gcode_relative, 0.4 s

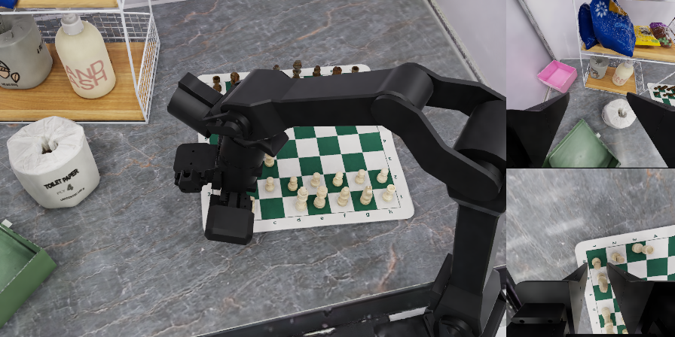R 250 -44 39, 5 16 -99, 96 -29 0, 29. L 354 306 293, 77 0 -64, 0 -100 0, 86. Camera -125 3 712, 53 -12 -84, -21 -98 1

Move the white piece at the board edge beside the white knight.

T1 G91 G1 X-0.3 Y0.0 Z-10.4 A0.0 B0.0 C0.0 S28.6
